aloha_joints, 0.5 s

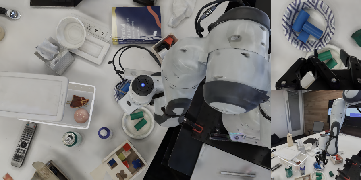R joints 6 30 1 -148 -16 179 -82, 403 82 104, 1 0 -100, -97 -25 -1, 53. Camera 355 257 1264, 7 -19 -98, -93 -38 0
[0.109, 0.518, 0.021, -2.592, -0.287, 3.120, -1.431, 0.60]

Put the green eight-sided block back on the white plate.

[0.141, 0.529, -0.124, -2.722, -0.539, 3.280, -1.726, 0.61]
